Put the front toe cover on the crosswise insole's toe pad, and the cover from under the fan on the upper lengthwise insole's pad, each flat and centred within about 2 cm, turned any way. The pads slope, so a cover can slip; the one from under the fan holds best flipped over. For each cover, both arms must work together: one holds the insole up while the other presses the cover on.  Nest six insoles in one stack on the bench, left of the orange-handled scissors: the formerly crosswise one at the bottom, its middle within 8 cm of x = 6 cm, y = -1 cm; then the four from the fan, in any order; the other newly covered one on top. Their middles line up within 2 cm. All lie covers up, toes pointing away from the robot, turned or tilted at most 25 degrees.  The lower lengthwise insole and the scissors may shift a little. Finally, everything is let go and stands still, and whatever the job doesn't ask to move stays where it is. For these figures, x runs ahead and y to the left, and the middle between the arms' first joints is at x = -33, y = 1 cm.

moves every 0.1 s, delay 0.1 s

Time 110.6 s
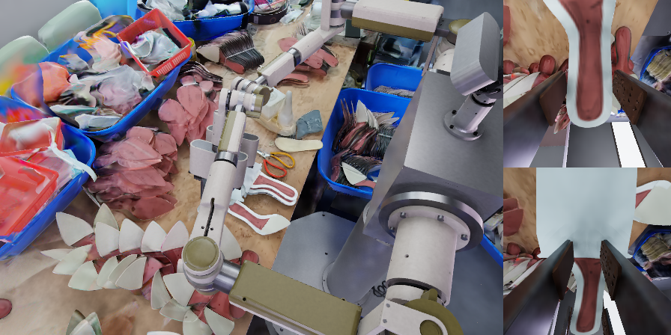C554 R479717398484588456595502470029 L471703374486591460592497460052

R502501502
R502501501
R502501501
R502501502
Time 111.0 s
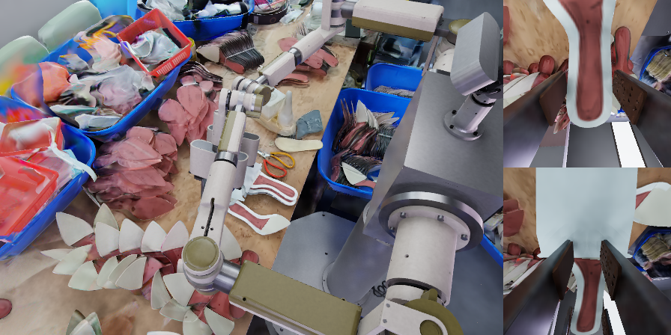C554 R479717399484588456595502470029 L472703374486591460592497460052

R501500502
R502500502
R502501502
R502501502
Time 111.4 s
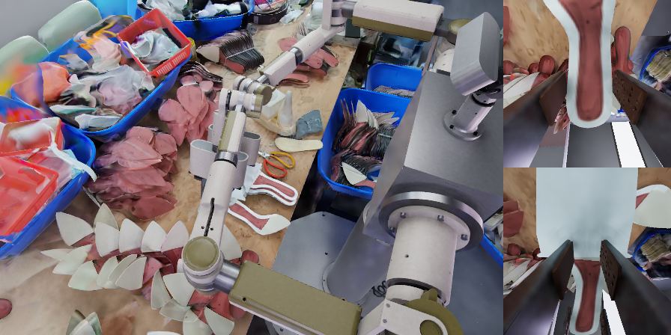C554 R480717399484588456596503470029 L472703374486591460592497460052

R501502501
R500502500
R500503500
R500503500
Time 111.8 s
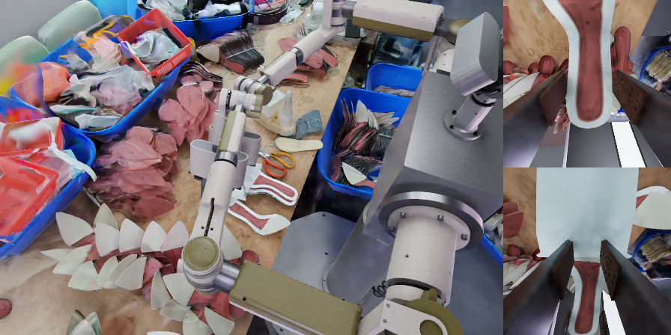C554 R480718400484588456596502470029 L472703374486591460592497460052

hold
R501502500
R500502500
R500502500
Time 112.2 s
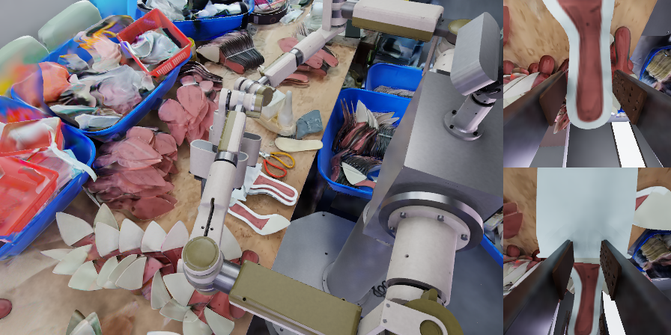C554 R481718400484588456595502470029 L472703374486591460592497460052

R500503500
R500502500
hold
hold
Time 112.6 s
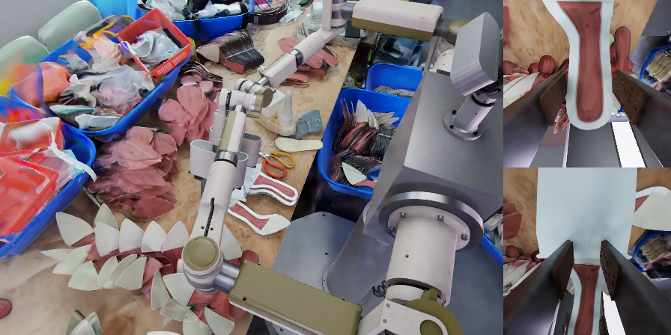C554 R481719400484588456595502470029 L472703374486591460592497460052

hold
R500498499501501500500
R498493499504503499500
R497492500505503499500
R498495499
hold
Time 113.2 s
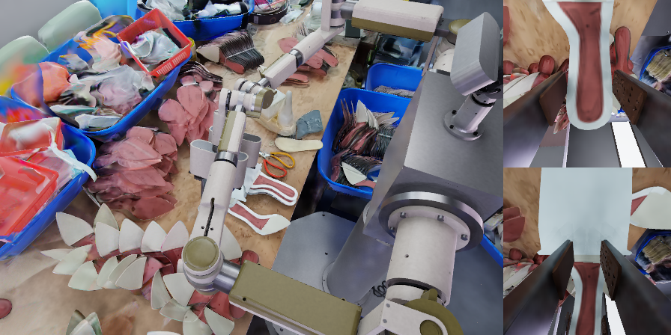C554 R480718399484590460595502468029 L472703374486591460592497460052

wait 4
R500501500
R500503500
R500503500
R500502501
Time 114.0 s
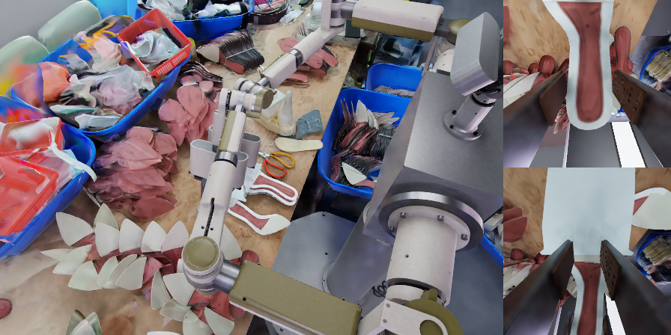C554 R480718400484591461595503468029 L472703374486591460592497460052

R500502501
R501503501
R501502500
R500502500
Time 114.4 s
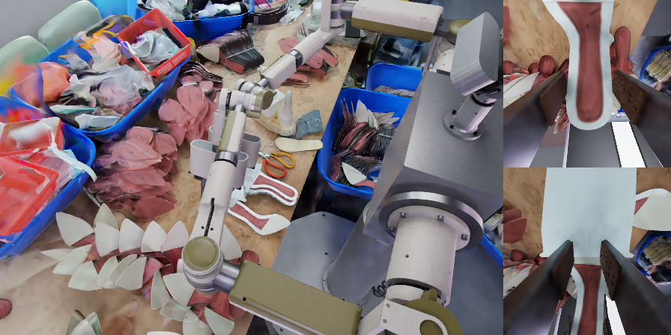C554 R480718400484591461595503467029 L472703374486591460592497460052

R499503499
R500503499
R500502499
R500502499
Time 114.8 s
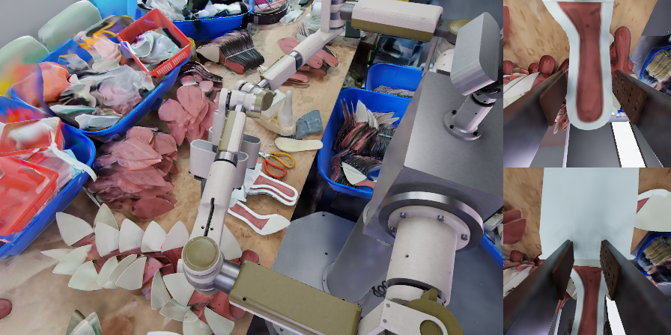C554 R480719400484591461595503467029 L472703374486591460592497460052

R500502499
R500500500
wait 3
R500501499
R500501498
R500501498
R500501498
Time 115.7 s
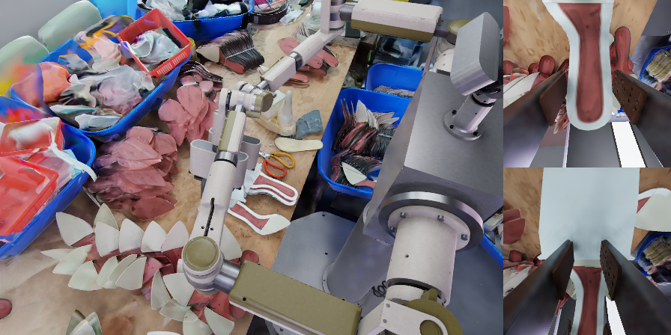C554 R480720399484591461595503468029 L472703374486591460592497460052

R500501498
R500501498
R500501498
R500501497
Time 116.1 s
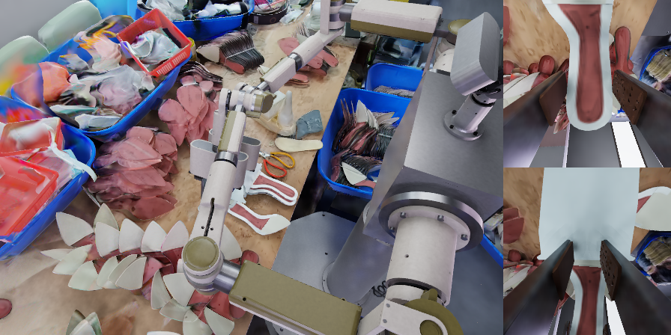C554 R480720398484591461595503468029 L472703374486591460592497460052

R500501498
R500501499
R500502499
R500503499
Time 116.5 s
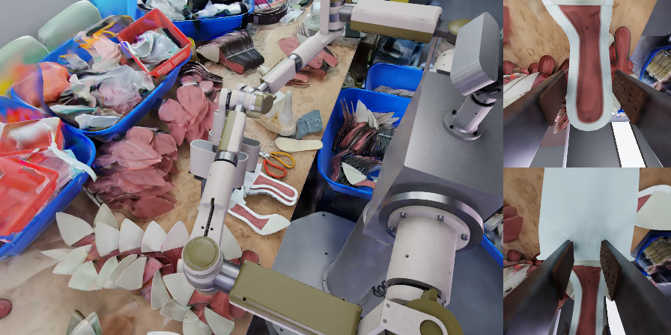C554 R480721398484591461595503468029 L472703374486591460592497460052

R500503500
hold
R500501500
R500502500
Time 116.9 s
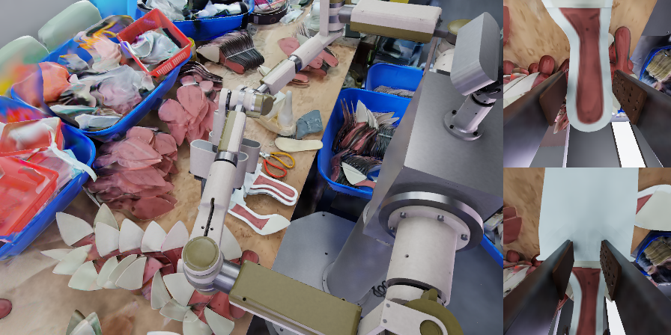C554 R480721398484591461595503468029 L472703374486591460592497460052

R499503500
R500503500
hold
hold
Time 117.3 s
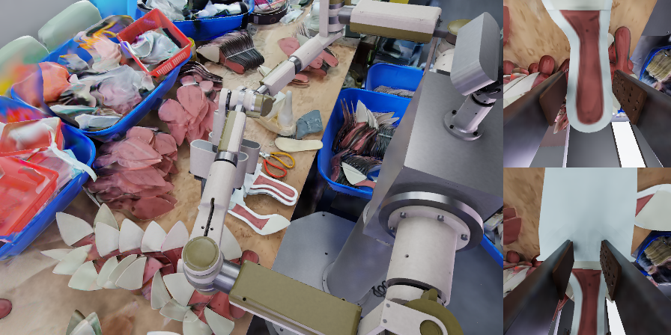C554 R480722398484591461594503467029 L472703374486591460592497460052

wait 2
R500498501498500501500
R502495502495501503500
R502494504495501503500
R502498503
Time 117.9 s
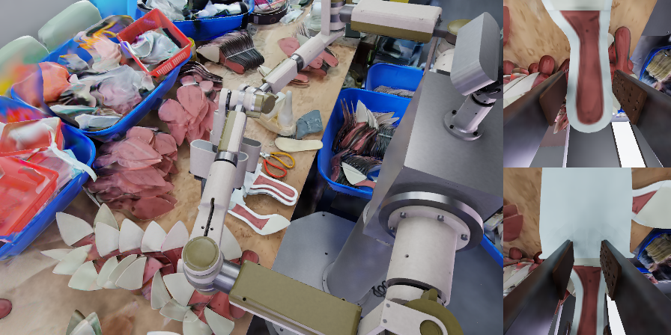C554 R480721398481588457594504467029 L472703374486591460592497460052

hold
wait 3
R500501500
R500502501
R500502501
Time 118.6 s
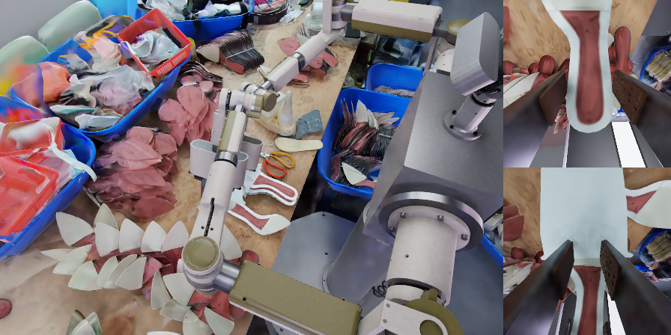C554 R480721399481588456594504466029 L472703374486591460592497460052

hold
R500502500
R500502500
R500502500
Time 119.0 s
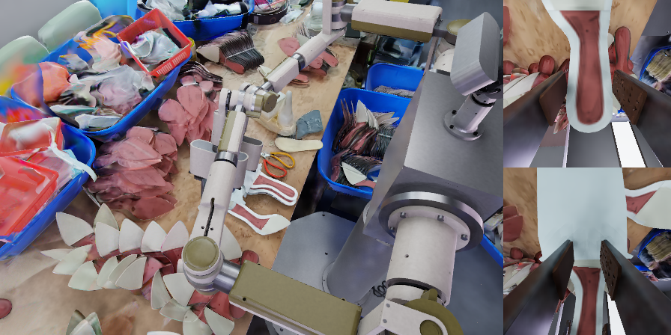C554 R480722399481588456594504466029 L472703374486591460592497460052

R500502500
R500502500
R500502499
R500500500
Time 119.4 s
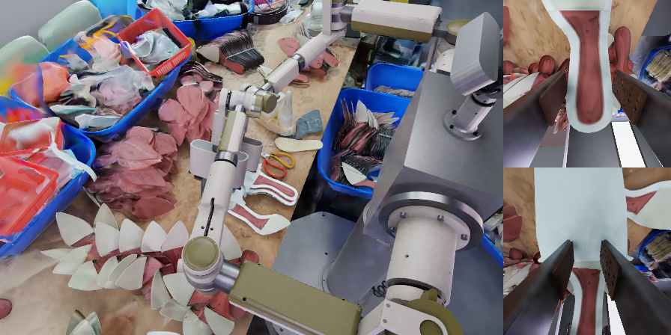C554 R480722399481588456594504466029 L472703374486591460592497460052

R500500500
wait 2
R499500499
R499500499
R498500499
R498501498
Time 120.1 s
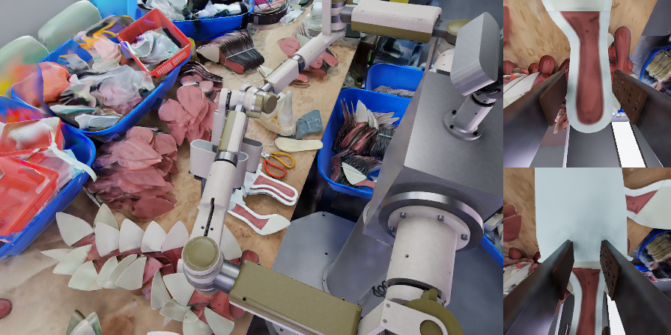C554 R480722398481588456594504466029 L472703374486591460592497460052

R498501497
R498500498
R498500498
R498500498
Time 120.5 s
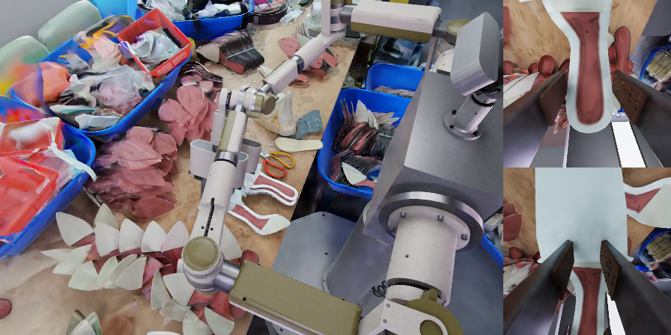C554 R479723398480588456594504466029 L472703374486591460592497460052

R499500498
R498500498
R498501498
R499501498
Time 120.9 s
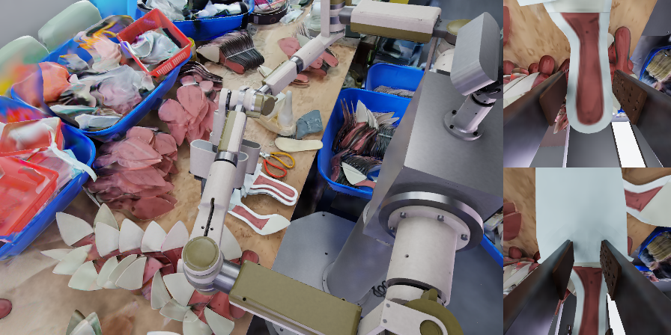C554 R479723397480588456594504466029 L472703374486591460592497460052

R499501499
R499502499
R500502499
R500502499
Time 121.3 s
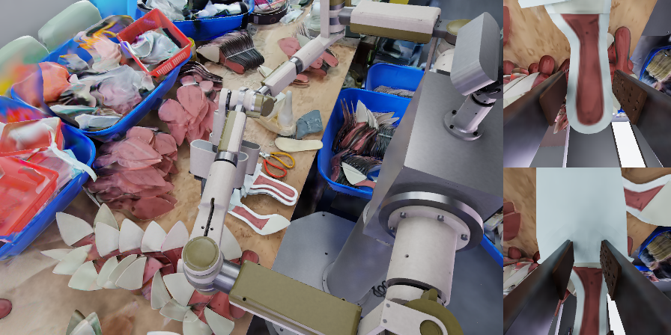C554 R478723397481588456594504466029 L472703374486591460592497460052

hold
R500502499
R500503499
R500503499
